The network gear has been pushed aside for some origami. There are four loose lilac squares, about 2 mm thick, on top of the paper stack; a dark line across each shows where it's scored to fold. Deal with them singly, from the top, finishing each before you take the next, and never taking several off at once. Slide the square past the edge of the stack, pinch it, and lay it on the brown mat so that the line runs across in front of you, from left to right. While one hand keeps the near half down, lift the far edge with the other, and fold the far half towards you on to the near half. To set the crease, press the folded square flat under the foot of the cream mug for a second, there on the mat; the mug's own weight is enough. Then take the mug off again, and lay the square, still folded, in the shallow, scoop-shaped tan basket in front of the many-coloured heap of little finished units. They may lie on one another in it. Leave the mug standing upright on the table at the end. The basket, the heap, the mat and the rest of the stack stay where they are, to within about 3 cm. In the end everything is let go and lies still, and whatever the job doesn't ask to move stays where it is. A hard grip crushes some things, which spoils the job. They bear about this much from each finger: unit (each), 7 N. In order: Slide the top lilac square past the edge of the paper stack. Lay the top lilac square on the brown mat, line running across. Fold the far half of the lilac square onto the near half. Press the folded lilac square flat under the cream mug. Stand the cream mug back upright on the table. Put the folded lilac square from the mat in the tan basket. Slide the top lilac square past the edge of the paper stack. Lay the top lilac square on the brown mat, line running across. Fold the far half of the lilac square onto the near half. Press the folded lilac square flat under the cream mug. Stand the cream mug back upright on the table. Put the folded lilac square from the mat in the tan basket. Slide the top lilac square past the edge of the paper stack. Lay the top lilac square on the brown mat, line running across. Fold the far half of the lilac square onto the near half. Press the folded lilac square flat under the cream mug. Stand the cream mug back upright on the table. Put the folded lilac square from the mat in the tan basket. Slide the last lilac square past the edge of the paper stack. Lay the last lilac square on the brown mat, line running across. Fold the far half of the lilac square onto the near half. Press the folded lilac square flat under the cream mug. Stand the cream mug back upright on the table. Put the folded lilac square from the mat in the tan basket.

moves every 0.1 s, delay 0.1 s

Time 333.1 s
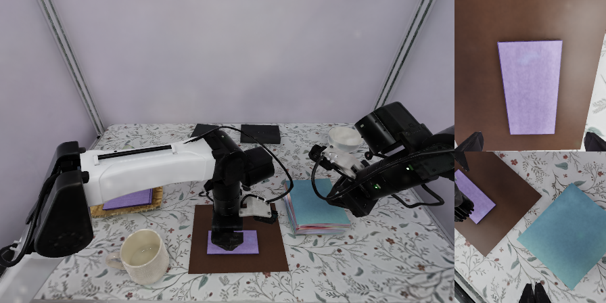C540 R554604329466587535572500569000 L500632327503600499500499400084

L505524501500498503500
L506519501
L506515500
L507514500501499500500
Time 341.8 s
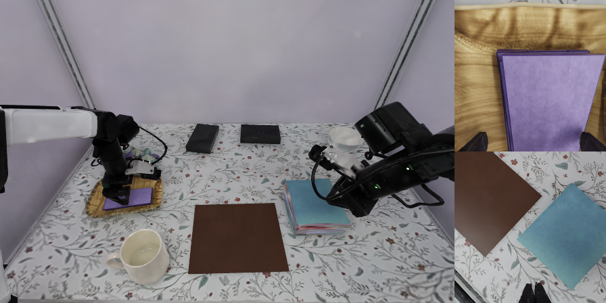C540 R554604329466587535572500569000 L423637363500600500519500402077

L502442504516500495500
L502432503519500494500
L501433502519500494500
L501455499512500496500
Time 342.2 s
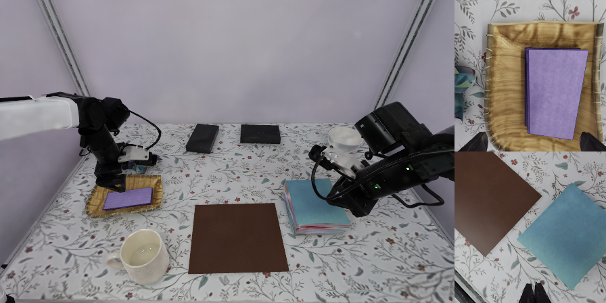C540 R554604329466587535572500569000 L424622365504599515519514403077

L500474499507499498500
L500490498
L500497498
L500497498
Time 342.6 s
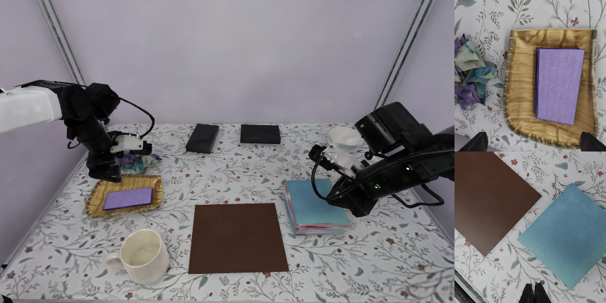C540 R554604329466587535572500569000 L424614365506597523519521404077

L500497498
L500497498
L500497498
L500497498
L500497498
L500498498
hold
L500502499
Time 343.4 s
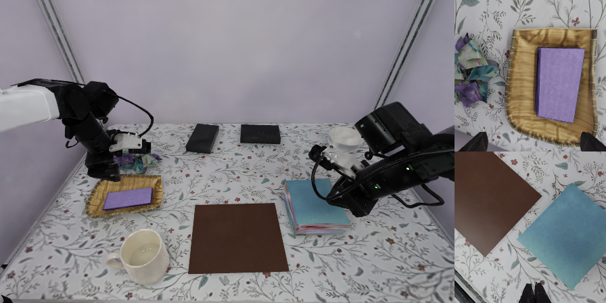C540 R554604329466587535572500569000 L423613365506597524520522405077

L500503499
L499503499
R500500500500500500540 L499503499
R500500500500500500540 L500503499
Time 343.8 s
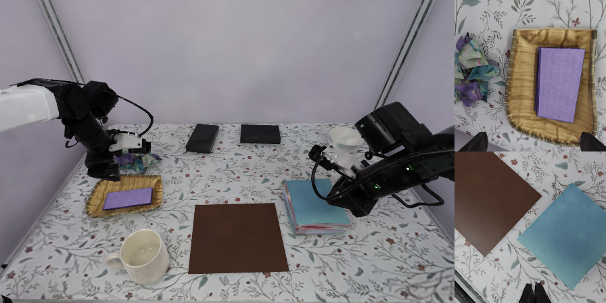C540 R554604329466587535572500569006 L423613365506597524520522405077

R500500500500500500540 L500503499
R500500500500500500540
R500500500500500500540
R500500500500500500526
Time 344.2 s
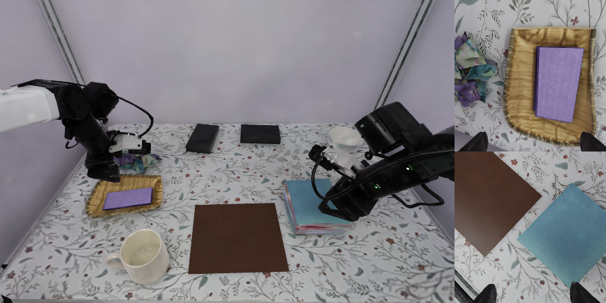C540 R554604329466587535572500569070 L423613364506597523520522404077

R500500500500500500508
hold
hold
hold
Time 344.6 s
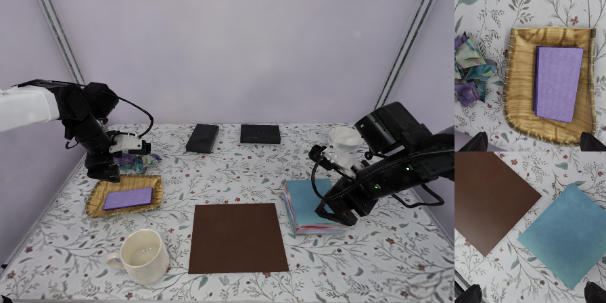C540 R554604329466587535572500569086 L423613364506597523520522404077

hold
hold
hold
hold
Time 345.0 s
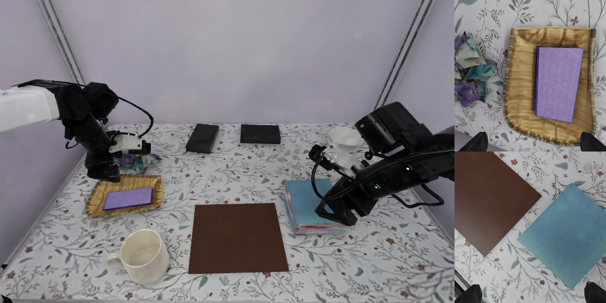C540 R554604329466587535572500569086 L423613364506597523520522404077

hold
hold
hold
hold
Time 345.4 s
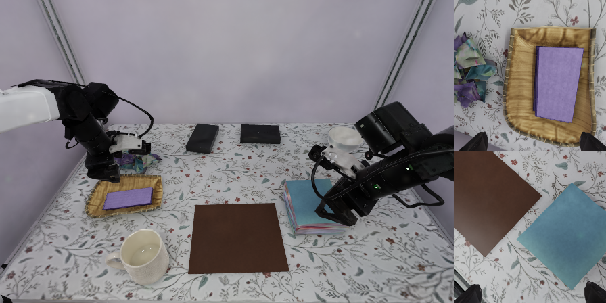C540 R554604329466587535572500569086 L423613364506597523520522404077

hold
hold
hold
hold
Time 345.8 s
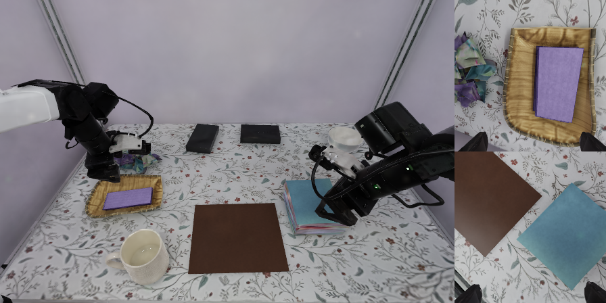C540 R554604329466587535572500569086 L423613364506597523520522404077

done
